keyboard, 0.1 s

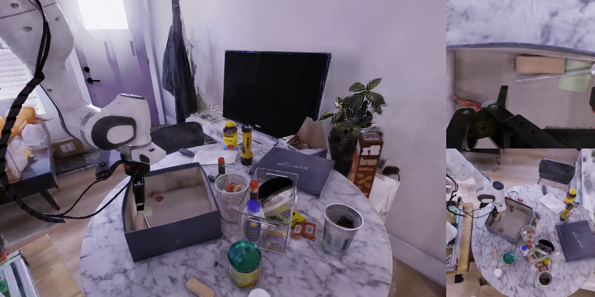R -296 467 563, -14 99 -7, -37 1 93, 88. Camera 571, -2 45 89, 100 4 0

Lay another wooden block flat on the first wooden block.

> a1 f3 s1
